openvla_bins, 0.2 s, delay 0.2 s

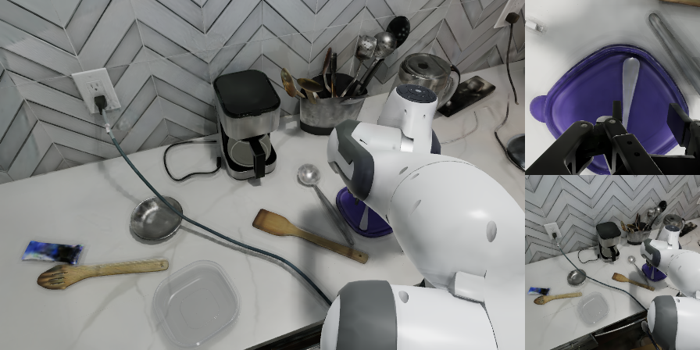R 262 68 878, -1 62 79, -96 -24 17, 47. Camera 801, 1 -62 -78

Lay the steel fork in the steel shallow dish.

128 128 128 128 128 129 137
